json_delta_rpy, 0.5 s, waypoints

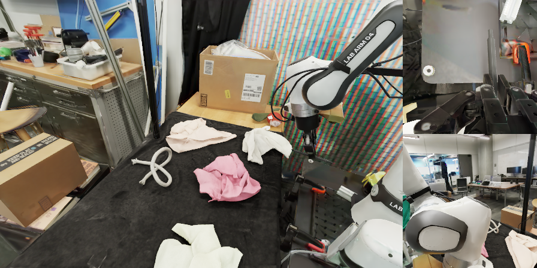R 208 -155 83, -39 0 -92, -4 100 2, 9. Camera 292 545 540, 40 -72 -56, -86 -51 4

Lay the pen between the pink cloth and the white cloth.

{"arm": {"position": {"x": 115.0, "y": 96.0, "z": -10.6}, "rotation": {"roll": -1.4, "pitch": 1.4, "yaw": -5.4}, "grip": 0.00}}
